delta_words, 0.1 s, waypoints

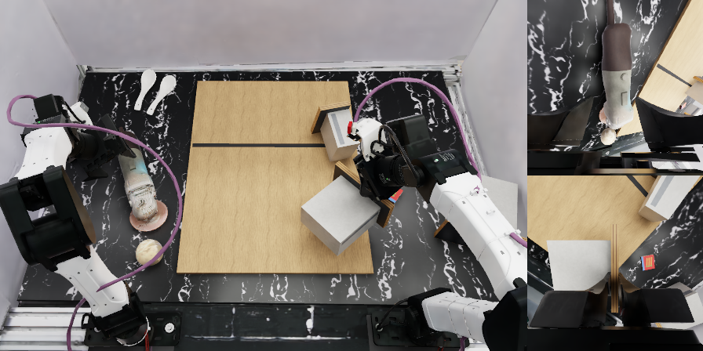R 223 795 449, -38 81 44, 76 1 65, 13. L -355 864 556, 21 85 48, 83 -42 38, 86. Camera 953, 0 86 51, 100 0 0

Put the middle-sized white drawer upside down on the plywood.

R left 50 up 15 away 20 tipaway 7 ccw 14 tipleft 4 close 13 L up 2 away 1 tipaway 1 close 1
